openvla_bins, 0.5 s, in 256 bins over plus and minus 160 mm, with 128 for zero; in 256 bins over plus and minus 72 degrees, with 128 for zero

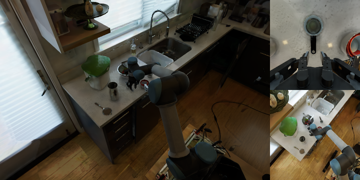R -17 -23 1420, 1 71 71, 90 -32 31, 32. Camera 1079, 0 -69 -73

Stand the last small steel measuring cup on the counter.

199 110 119 110 143 135 119
